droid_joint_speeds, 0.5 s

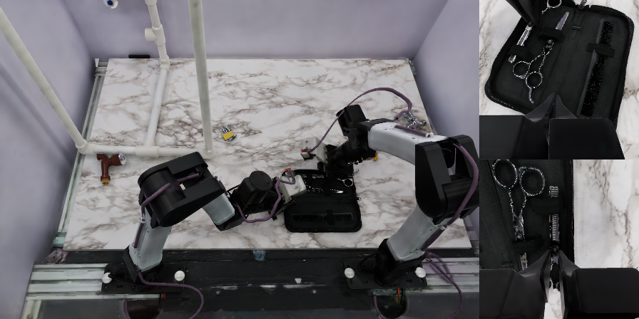R joints 13 97 54 -38 -22 -72, 284 -204 25, 5 40 -91, 100 -8 2, 11. L joints -59 113 35 56 11 5, 204 -91 21, 30 -88 -38, -95 -32 -1, 0. Camera -193 82 942, 50 -2 -86, -2 -100 1

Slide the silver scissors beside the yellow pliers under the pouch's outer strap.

[0.06, 0.00, -0.04, 0.12, -0.04, 0.13, 0.95, 0.00, 0.00, 0.00, 0.01, 0.00, 0.00, 1.00]
